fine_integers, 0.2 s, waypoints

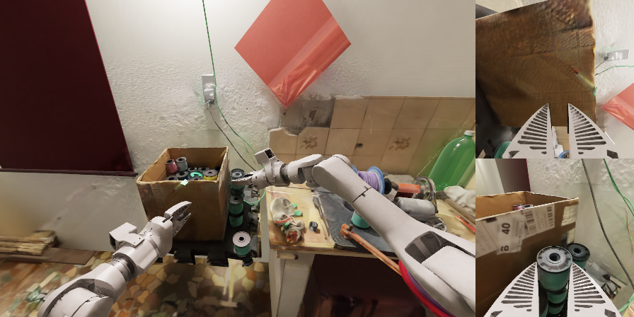R 569 21 168, 60 64 -48, 73 -68 0, 57. L 366 198 182, 93 -31 -18, 14 -14 98, 31. Base. Camera -118 27 613, 89 0 -45, 0 -100 0
56906,2085,16846,-22080,-9527,-12997,5706,36631,19819,18220,15477,10155,9620,3122,0,0,0

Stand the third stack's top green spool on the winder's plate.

56733,744,17294,-22387,-9059,-13286,4979,36633,19818,18221,15491,10156,9596,3162,14,-19,5
